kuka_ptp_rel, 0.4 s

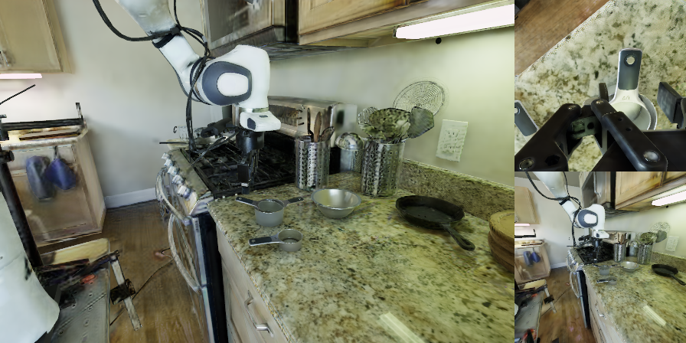R joints 15 10 -5 -132 8 139 45, 506 104 102, -5 7 -100, 66 75 2, 51. Camera 219 -484 374, 45 83 -33, 87 -49 -4

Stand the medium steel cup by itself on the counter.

PTP_REL {A1 0.07, A2 0.05, A3 0.06, A4 -0.05, A5 0.11, A6 0.23, A7 0.41}
GRIP(50.1)
